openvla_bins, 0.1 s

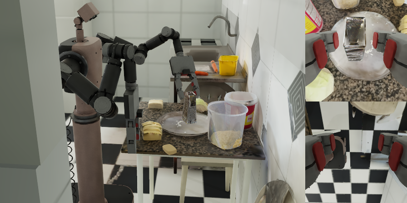R -81 192 1521, 3 94 34, -12 35 -93, 104. L 223 -29 2073, 19 94 -29, -95 11 -28, 85. Camera 843, 0 -94 -34

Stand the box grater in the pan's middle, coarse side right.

128 128 128 128 128 128 255 128 128 128 128 128 128 202
